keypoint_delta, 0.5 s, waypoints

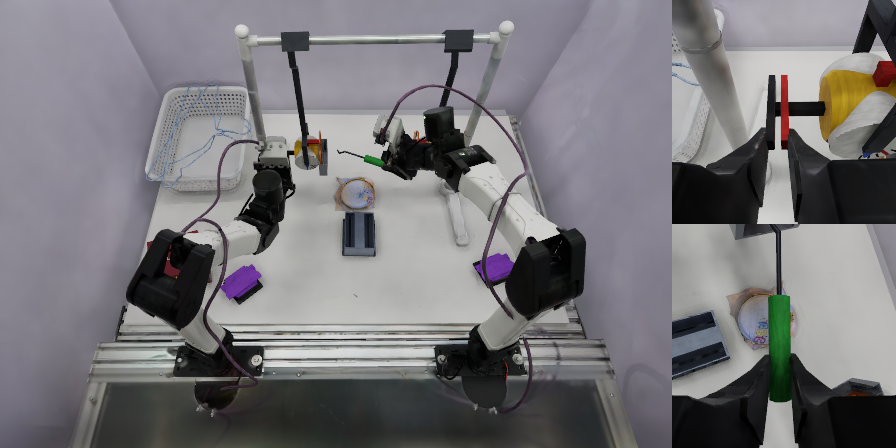R 119 734 587, -70 54 46, 34 -32 89, 17. L -139 771 623, -1 7 100, 100 -1 1, 17. Camera 956, 0 87 50, 100 0 0

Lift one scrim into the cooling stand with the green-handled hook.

R488491506503487522492496492 L499501500485499499519499499
